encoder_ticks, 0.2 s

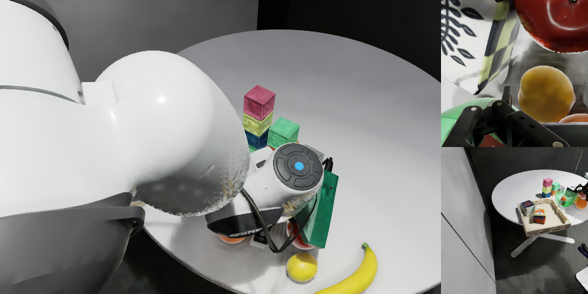R joints -52 48 30 -116 1 166 -144, 591 -181 28, 27 27 -92, -88 -31 -35, 80. Camera 162 -402 746, 54 42 -73, 62 -79 0
1453,2589,2387,727,2062,3934,406,80

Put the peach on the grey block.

1453,2589,2387,726,2060,3936,406,40
